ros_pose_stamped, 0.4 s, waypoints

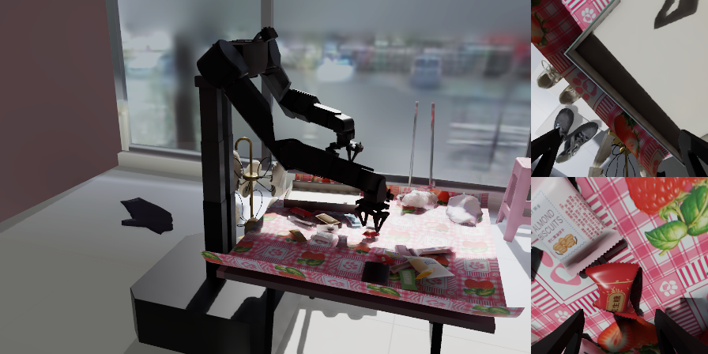R 619 -80 49, 2 3 -100, 84 -55 0, 58. L 443 307 143, 0 0 -100, -59 -81 0, 99. Base. Camera 747 -1612 778, -30 89 -34, 95 32 0
right_pose: {position: {x: 0.6189, y: -0.0797, z: 0.0490}, orientation: {x: -0.880, y: -0.475, z: -0.015, w: 0.008}}
right_gripper: {position: 0.0581}
left_pose: {position: {x: 0.4432, y: 0.3067, z: 0.1435}, orientation: {x: 0.951, y: -0.308, z: -0.001, w: 0.002}}
left_gripper: {position: 0.0992}
base: {forward: 0.0000, left: 0.0000, turn_left: 0.000}

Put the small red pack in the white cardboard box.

right_pose: {position: {x: 0.6201, y: -0.0811, z: 0.0469}, orientation: {x: -0.877, y: -0.480, z: -0.003, w: 0.002}}
right_gripper: {position: 0.0576}
left_pose: {position: {x: 0.4429, y: 0.3099, z: 0.1428}, orientation: {x: 0.953, y: -0.304, z: -0.002, w: -0.003}}
left_gripper: {position: 0.0991}
